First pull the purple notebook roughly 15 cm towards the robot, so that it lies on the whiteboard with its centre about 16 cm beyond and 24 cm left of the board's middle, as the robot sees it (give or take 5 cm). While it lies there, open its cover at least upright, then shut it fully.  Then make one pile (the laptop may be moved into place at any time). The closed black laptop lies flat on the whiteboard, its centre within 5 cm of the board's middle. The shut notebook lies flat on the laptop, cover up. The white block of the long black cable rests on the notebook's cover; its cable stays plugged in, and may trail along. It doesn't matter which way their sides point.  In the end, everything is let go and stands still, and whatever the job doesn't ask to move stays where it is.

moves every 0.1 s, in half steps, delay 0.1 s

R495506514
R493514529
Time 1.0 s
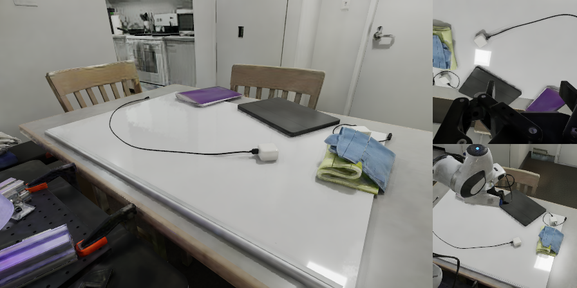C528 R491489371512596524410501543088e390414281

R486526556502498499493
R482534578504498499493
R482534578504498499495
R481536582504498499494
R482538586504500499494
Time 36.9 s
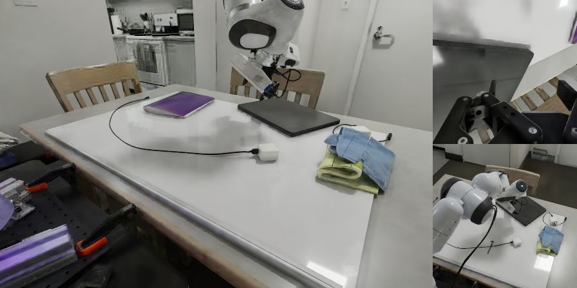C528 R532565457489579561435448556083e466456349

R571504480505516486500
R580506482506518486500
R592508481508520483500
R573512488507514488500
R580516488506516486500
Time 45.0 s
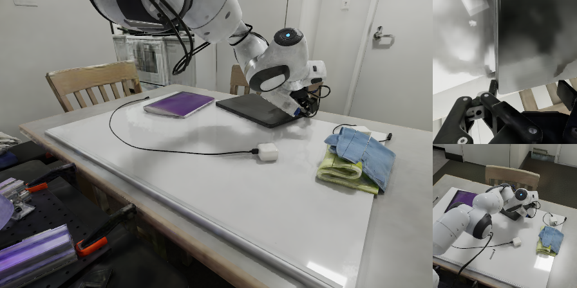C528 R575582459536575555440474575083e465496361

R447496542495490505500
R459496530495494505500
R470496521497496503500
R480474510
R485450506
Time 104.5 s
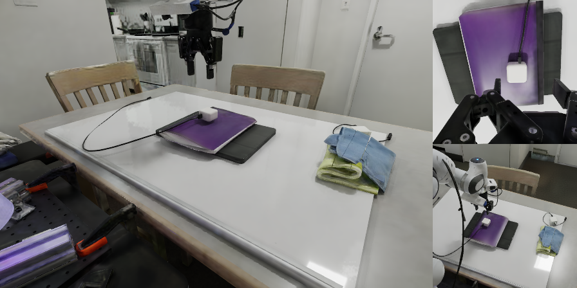C528 R487542414499600499426500567072e421416338

hold
hold
hold
hold
hold
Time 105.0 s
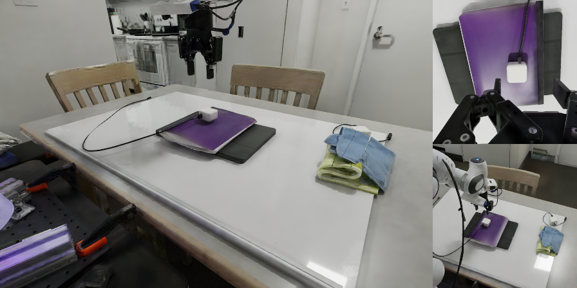C528 R487542414499600499426500567072e421416338

done
